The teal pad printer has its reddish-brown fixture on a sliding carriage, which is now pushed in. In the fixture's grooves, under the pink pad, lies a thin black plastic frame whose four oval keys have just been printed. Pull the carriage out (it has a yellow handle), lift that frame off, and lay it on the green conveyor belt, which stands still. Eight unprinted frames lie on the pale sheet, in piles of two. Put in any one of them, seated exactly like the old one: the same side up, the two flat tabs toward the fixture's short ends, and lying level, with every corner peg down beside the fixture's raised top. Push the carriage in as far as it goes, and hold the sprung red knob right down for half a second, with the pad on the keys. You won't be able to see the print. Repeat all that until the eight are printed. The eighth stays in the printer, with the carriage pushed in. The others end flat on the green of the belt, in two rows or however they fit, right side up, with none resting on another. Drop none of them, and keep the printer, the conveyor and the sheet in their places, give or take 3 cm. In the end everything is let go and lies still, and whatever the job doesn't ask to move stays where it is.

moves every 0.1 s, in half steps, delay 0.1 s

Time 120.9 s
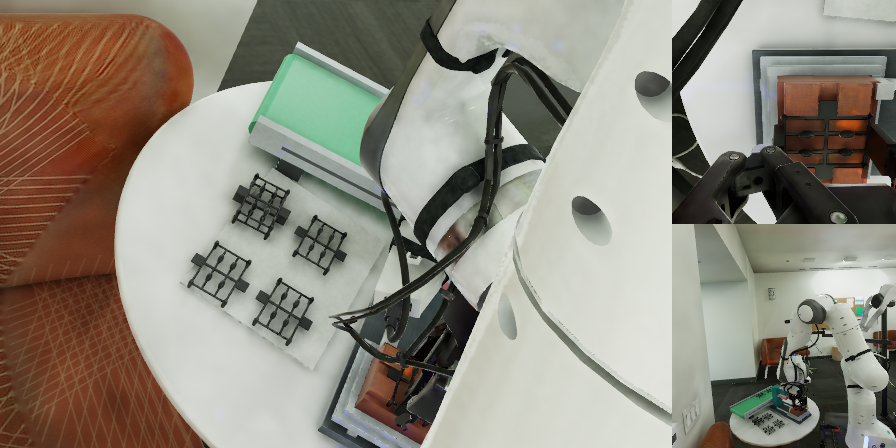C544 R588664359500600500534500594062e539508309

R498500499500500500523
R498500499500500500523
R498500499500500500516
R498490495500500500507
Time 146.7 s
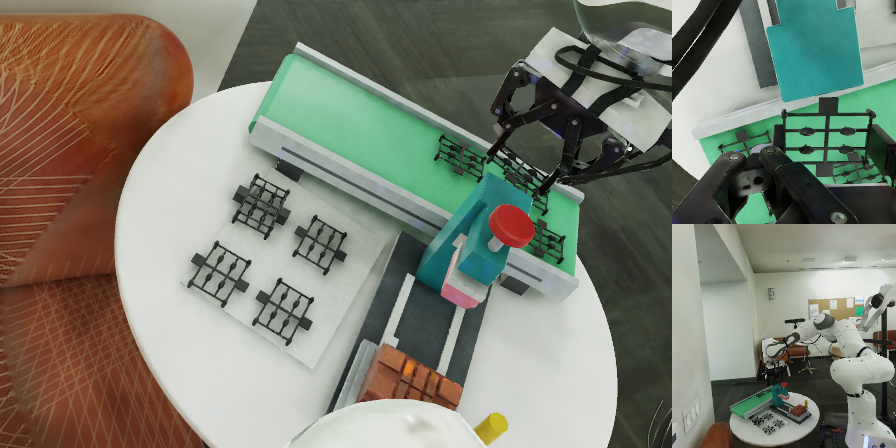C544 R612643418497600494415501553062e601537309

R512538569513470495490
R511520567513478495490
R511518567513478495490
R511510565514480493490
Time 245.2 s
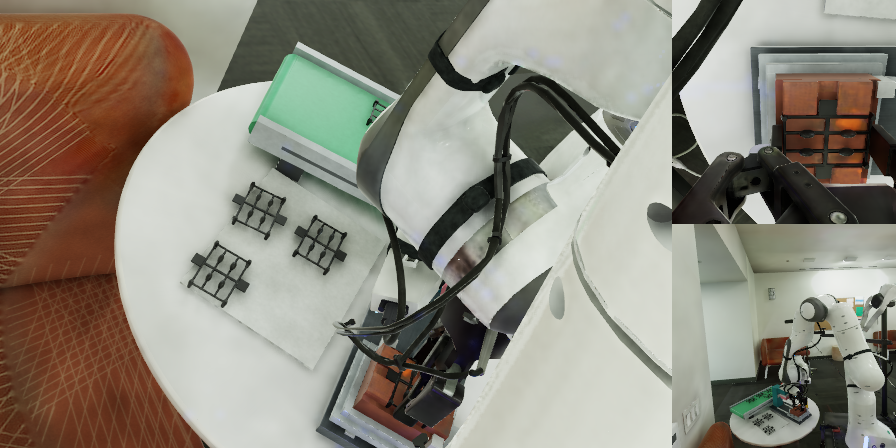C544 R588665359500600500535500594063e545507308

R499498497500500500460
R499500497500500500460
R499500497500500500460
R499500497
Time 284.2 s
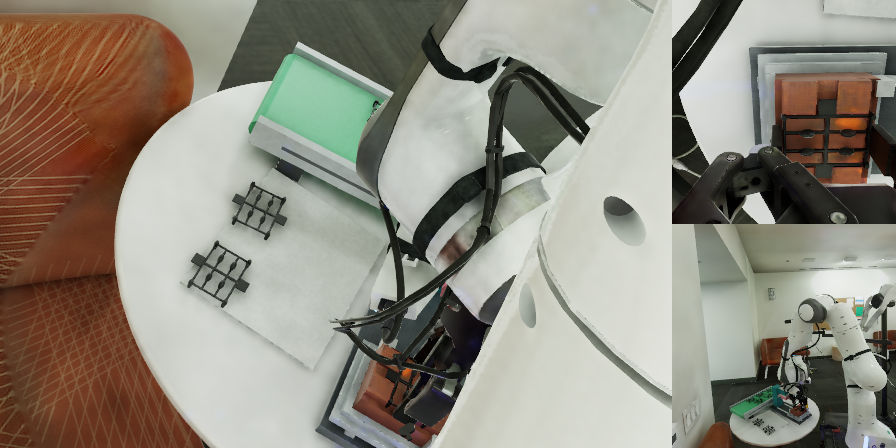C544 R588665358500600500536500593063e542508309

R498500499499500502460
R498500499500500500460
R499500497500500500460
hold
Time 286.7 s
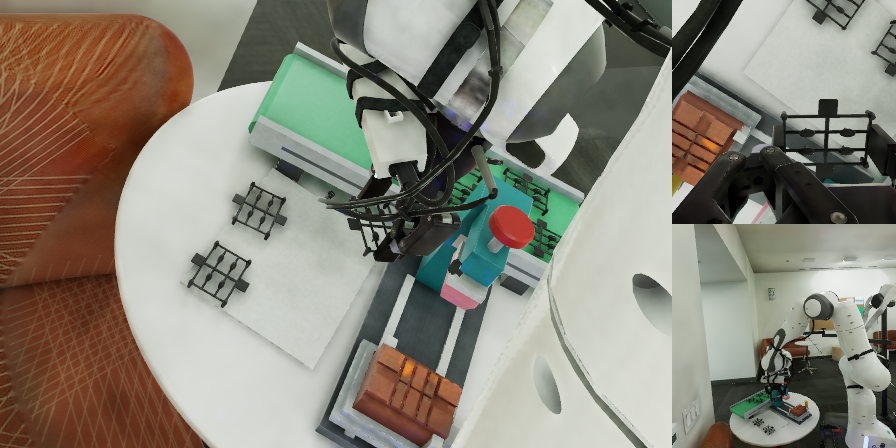C544 R570646389498600500475499597062e538506304

R493516600499462497490
R494518603499462497490
R493518596499464497490
R493520600499464497490
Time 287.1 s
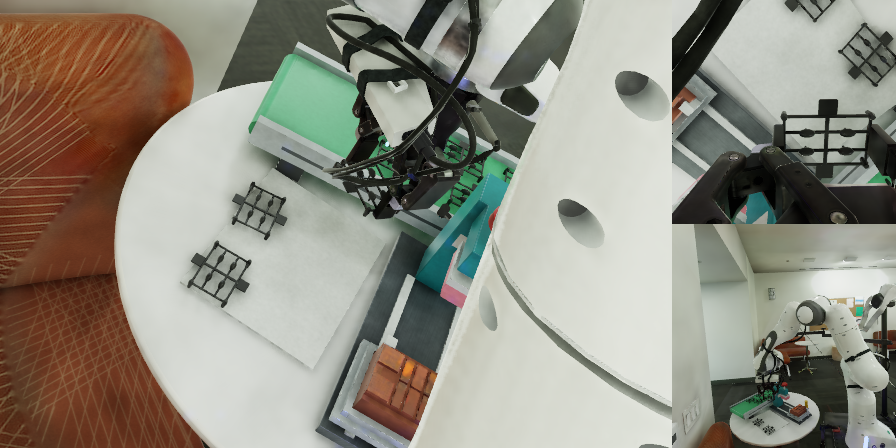C544 R569646402499600500456500590062e536511312

R493522605498462499490
R493522600500464500490
R493524605500462500490
R492526607500462500490
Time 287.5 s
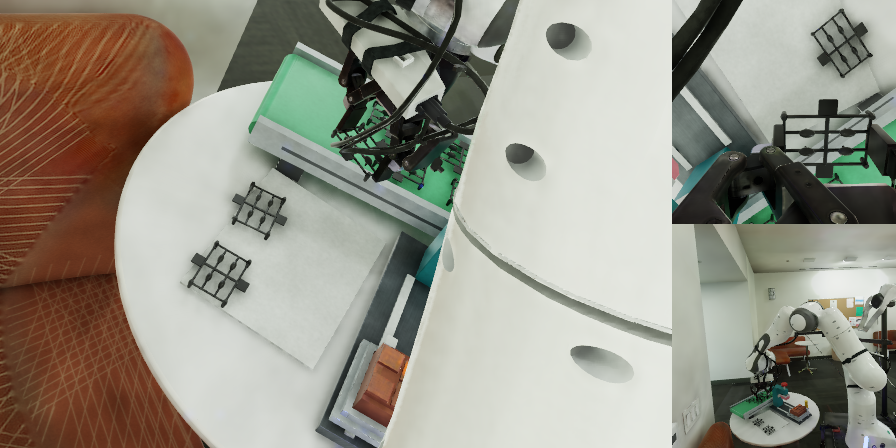C544 R569647414500600500440500580062e535517320

R490524601500464500490
R490526606500464500490
R491528608500462500490
R492528602500464500490
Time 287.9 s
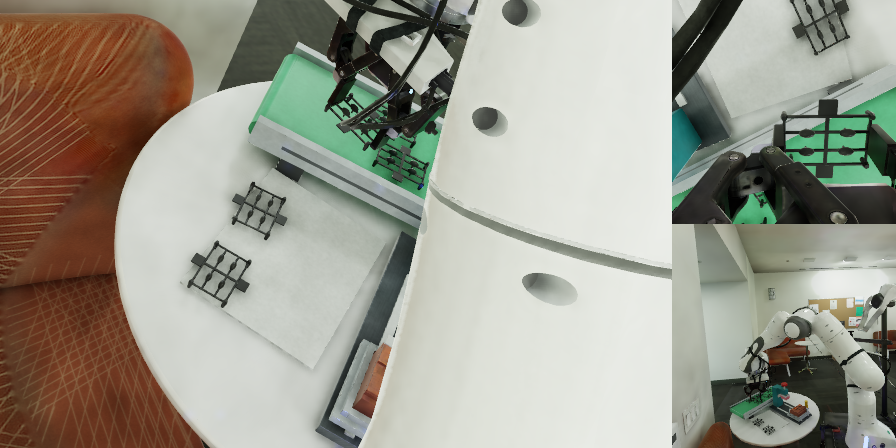C544 R568649427500600500426500567062e536525328

R493530605500462500490
R494534608499460497490
R495534604499462497490
R495538599499464497490
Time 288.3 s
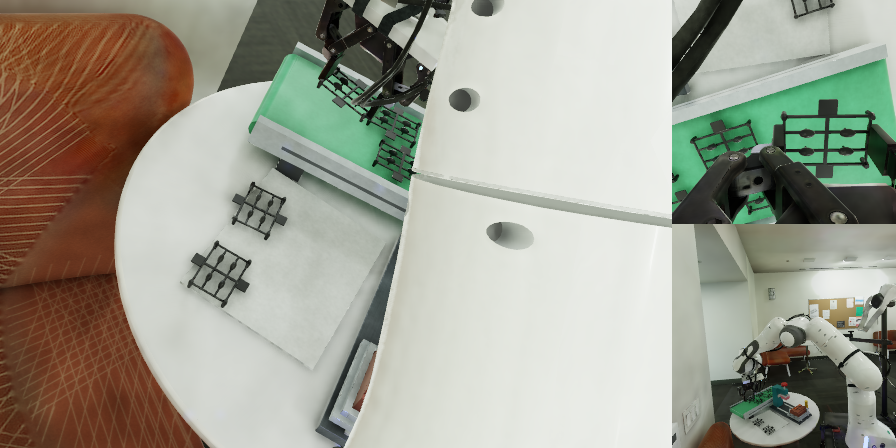C544 R567651440499600500414499552062e539534335

R497542591499468497490
R497540582502472496490
R498536570502476496490
R498536556502480496490
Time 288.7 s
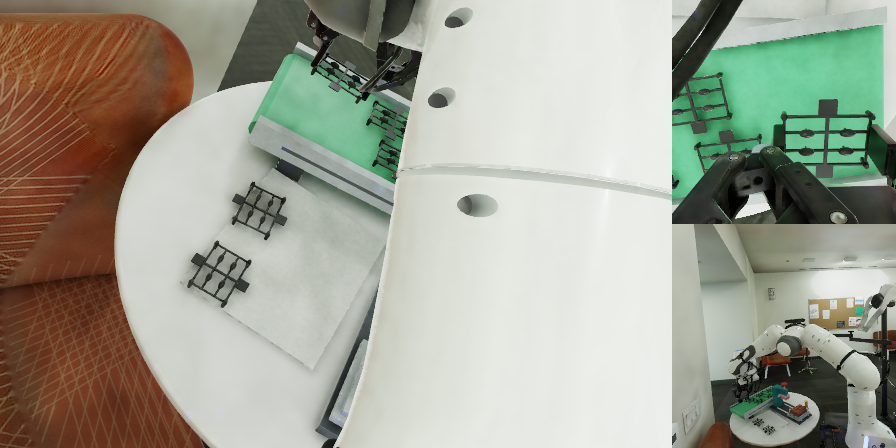C544 R566655450499600499407499538062e542545341

R497534545501482498490
R496532536501486498490
R496530531501488498490
R496528527502490496490
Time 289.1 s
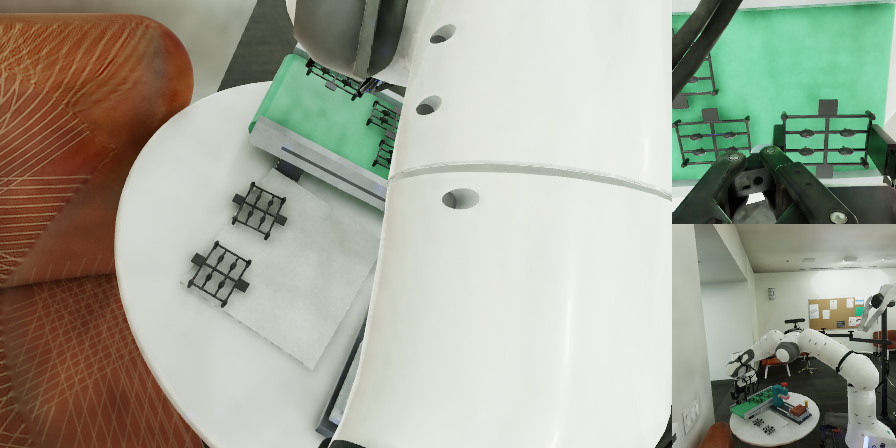C544 R566659454499600499405499530062e544552344

R496526522502492496490
R495526520
R495524515
R495520515
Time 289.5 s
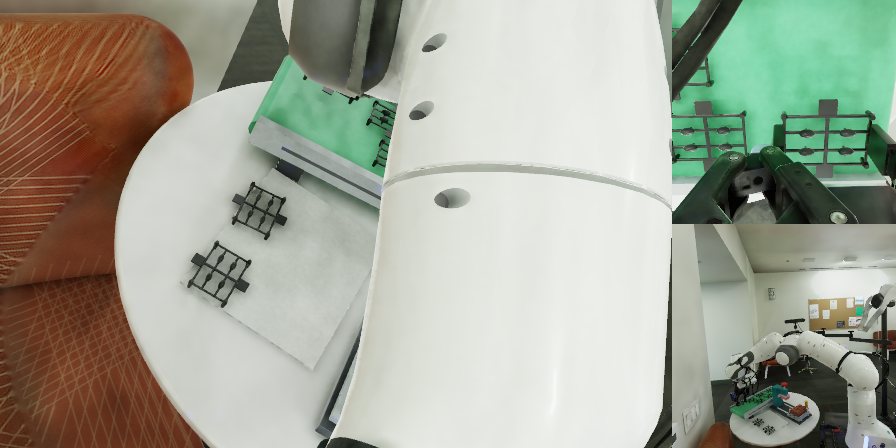C544 R567661456499600499404499527062e544556345

R496514514
R496510514
R496508514
R496508514
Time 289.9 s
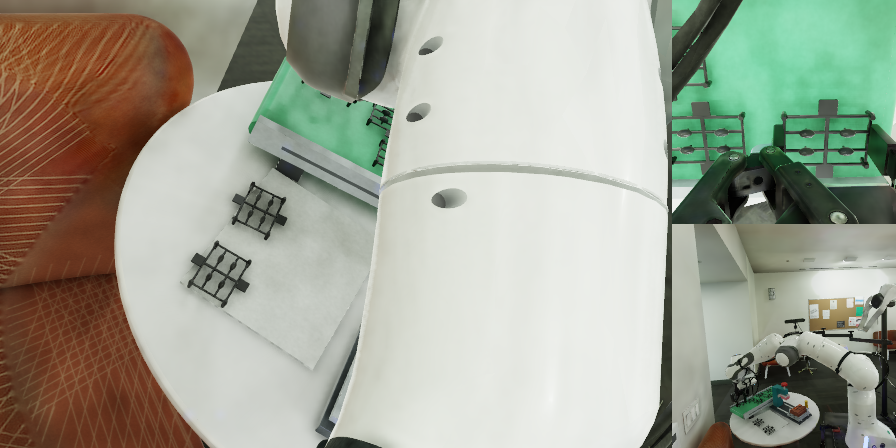C544 R567662456499600499404500527062e545557345

R494508513
R495508511
R498508510
R499504506
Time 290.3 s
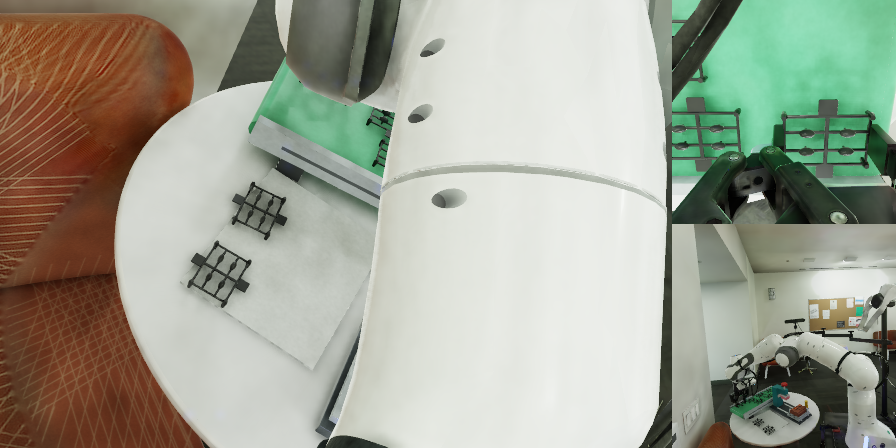C544 R566663457500600499403500525062e545558345

R500502504
hold
hold
hold
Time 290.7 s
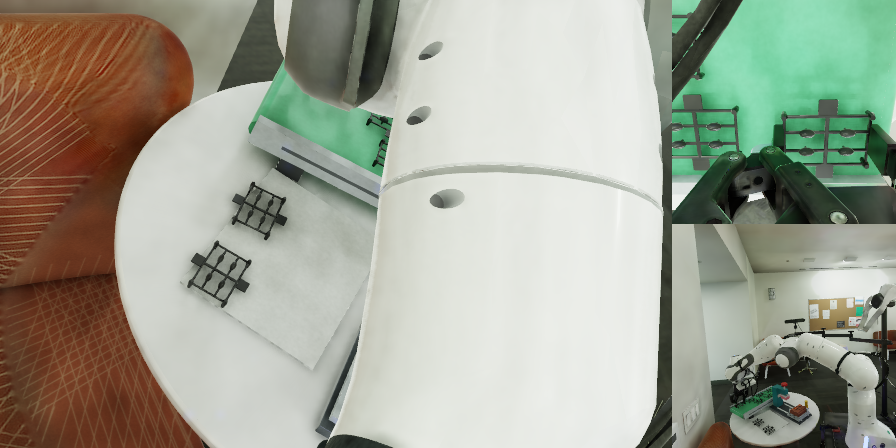C544 R566664457500600499403500526062e545559346

hold
hold
R502506501
R504512502
R504516502
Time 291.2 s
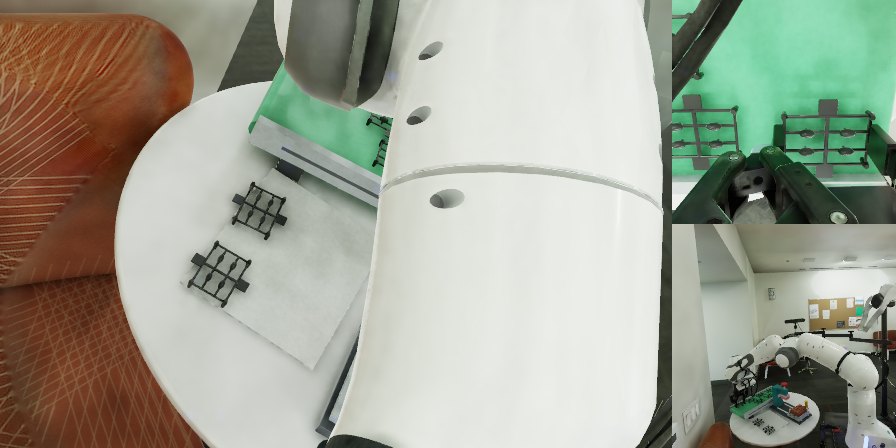C544 R566664457500600500404500526062e545559346

R504516502
R503512504
R502506505
R500504504500500500517
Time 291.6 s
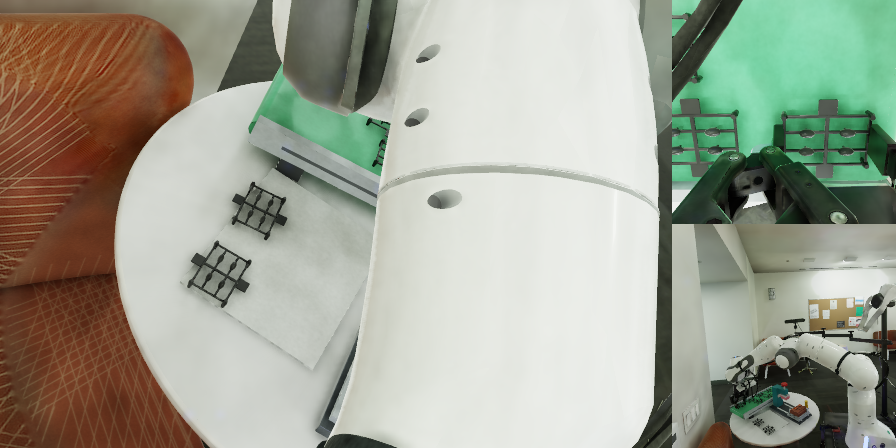C544 R566666457500600499404500526062e545560346

R500502504500500500517
R501502503500500500517
R502500501500500500510
R501490498
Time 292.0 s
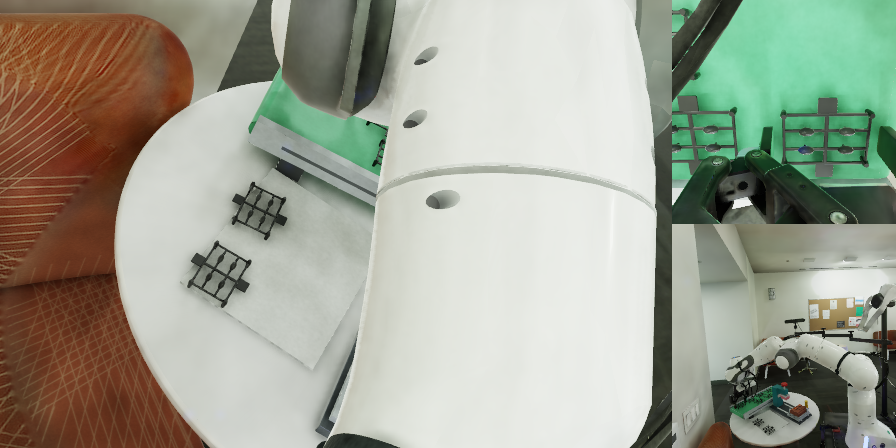C544 R566666458500600500404500526078e545561346

R500480496
R498468490499506502500
R497456483499512502500
R488444459497526501500
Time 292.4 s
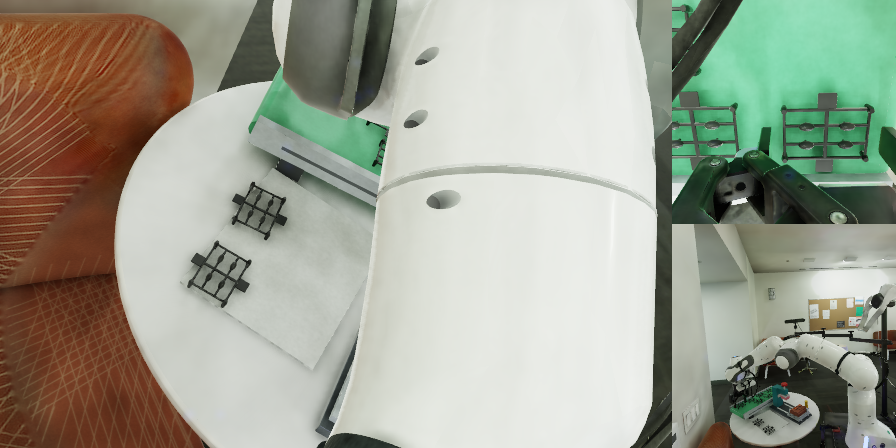C544 R567665459500600501404500528079e545560346

R480438433497540501500
R471442407496548500510
R465448391496554500510
R462460378497556501508
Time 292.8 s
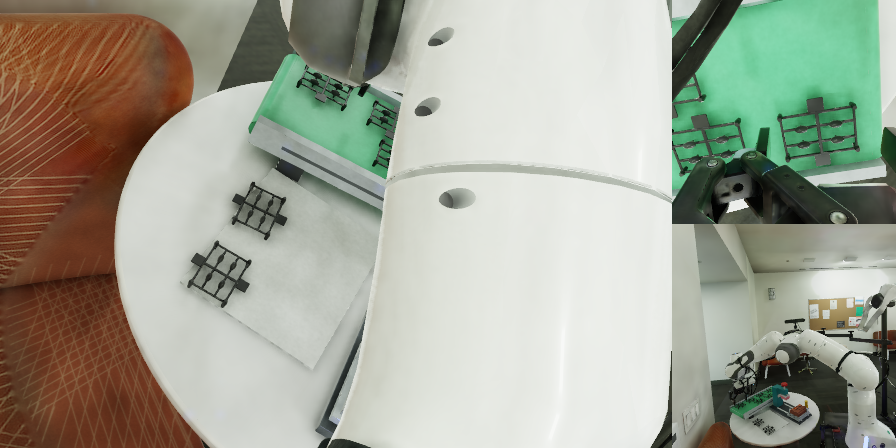C544 R565659455501600501411500545085e543552344

R462470369498558504500
R463482366498558504500
R465488362500560504500
R466494365500560504500
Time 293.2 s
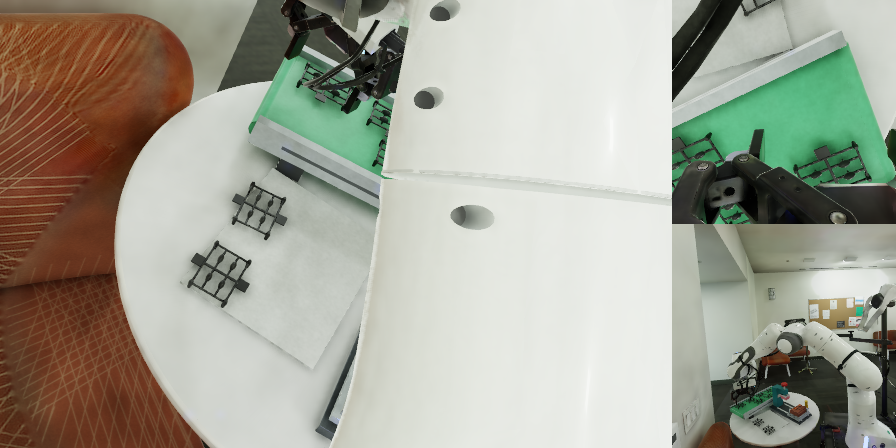C544 R559656443502600500426502568088e536539338

R466498365500560504500
R467502368500560504500
R466504369500560504500
R467506372502560505500
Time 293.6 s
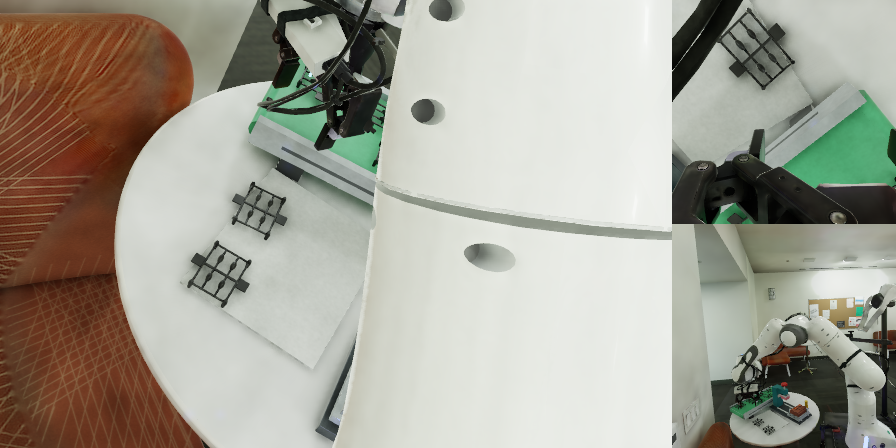C544 R555659429502600499449502586088e531530331

R469506373502560505500
R471508374502560505500
R471508374502560505500
R472510376500562504500
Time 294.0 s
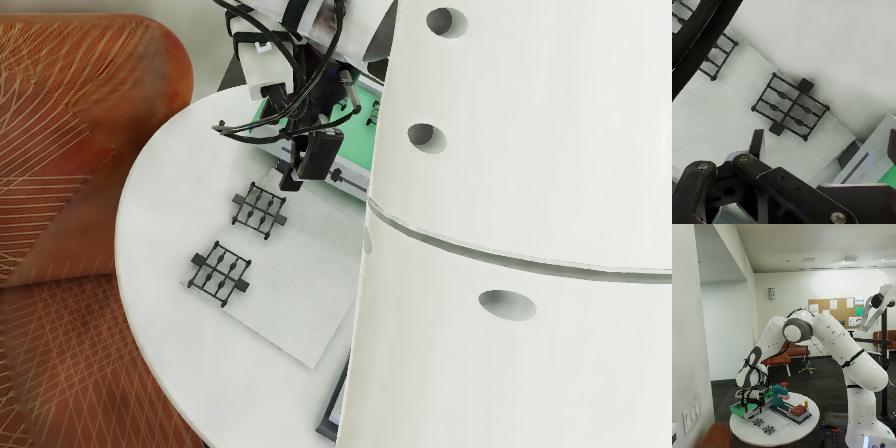C544 R550662416502600499475501597088e526525326

R472512376500562504500
R473514379501560503500
R475516384503558504500
R484508406503544504500
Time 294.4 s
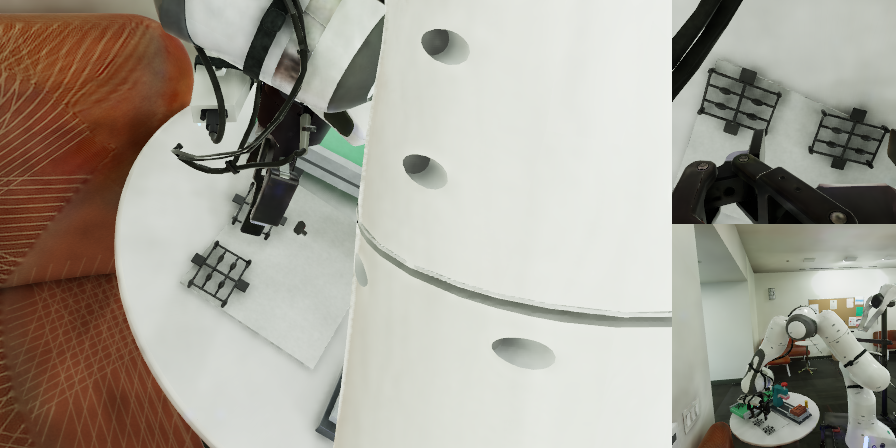C544 R545667403502600499504501600088e522522322

R488510417503540504500
R494510429502536505500
R494510433500534504500
R492508441500530504500
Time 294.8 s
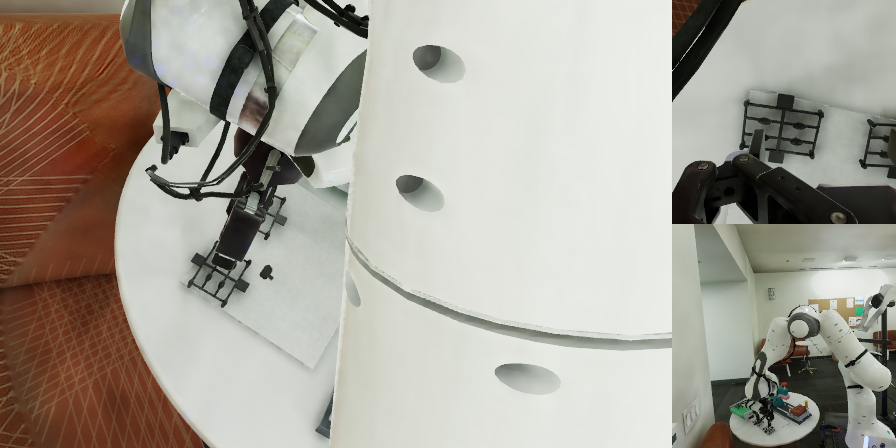C544 R543671395502600499522500598088e520521320

R493510453501524503500
R495512460503518504500
R498514466501516503500
R504514469501514503500
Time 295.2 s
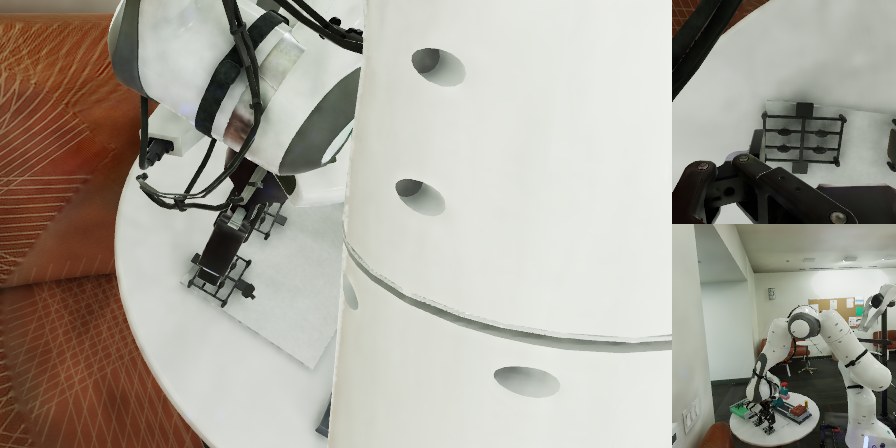C544 R541673392501600499531500595088e519521319

R506516472502510501500
R509518476502508501500
R509518476500506500500
R511512476499506502500
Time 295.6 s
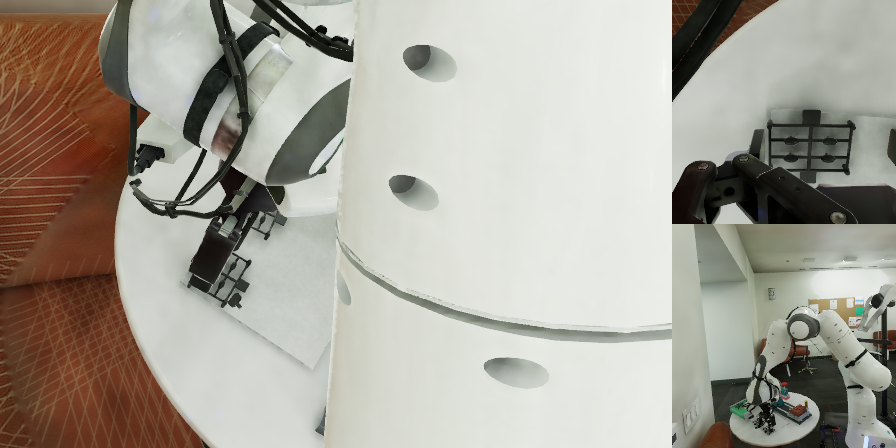C544 R541676391501600500534500594088e518522320

R510506478501506503500
R508502482501506503500
R508500482
R508498482
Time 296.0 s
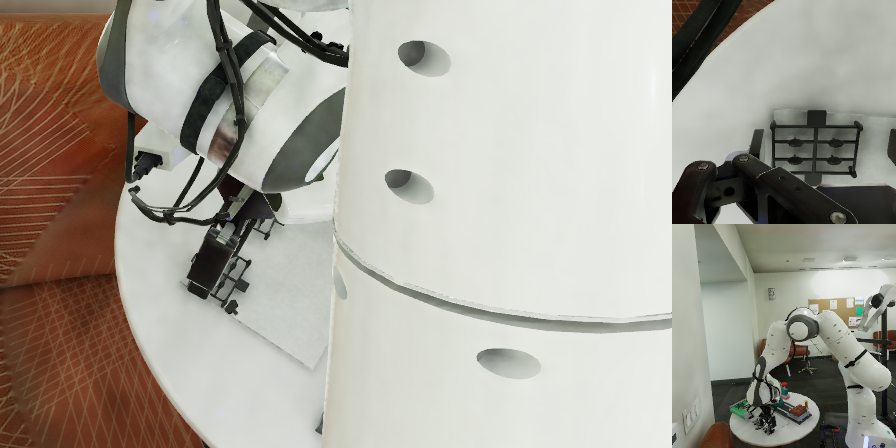C544 R541677390501600499534500594088e518523321

R508498482
R508498482
R505498485
R502496490
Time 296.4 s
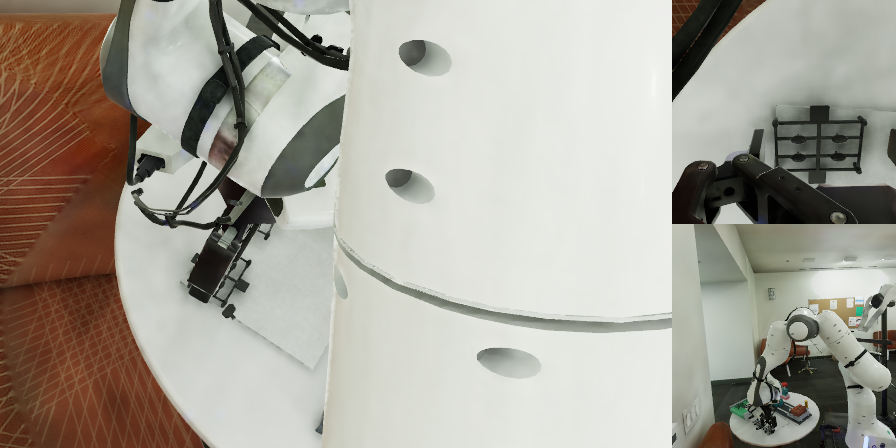C544 R542677389500600500537500593088e518523321

R498494495
R496492498
R496492498
R496492498
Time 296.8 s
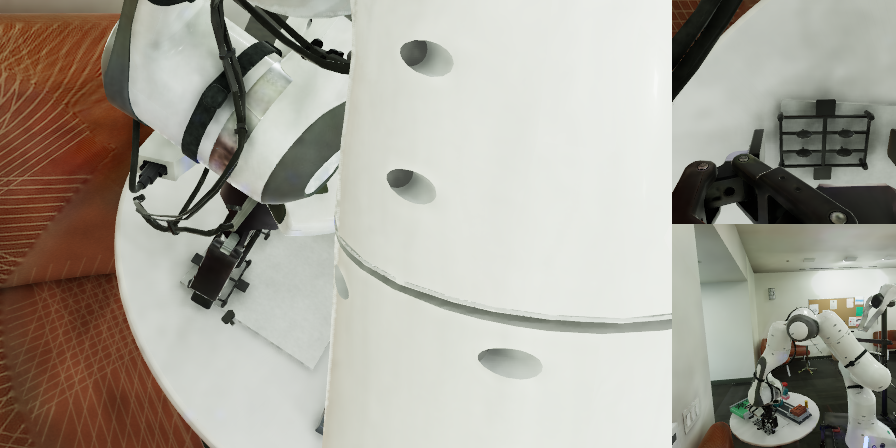C544 R542677388500600500536500593088e519523321

R498494499
hold
hold
hold
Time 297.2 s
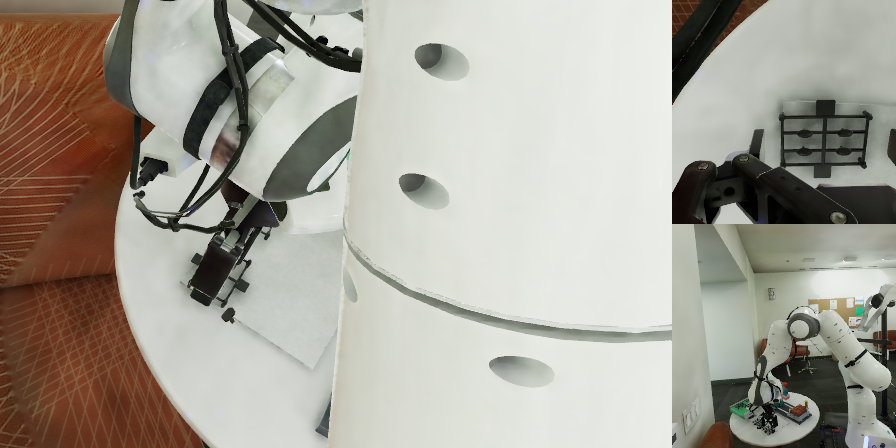C544 R542676388500600500536500593088e519522320

hold
hold
R500502500500500500460
R500502500500500500460
R500502500500500500460
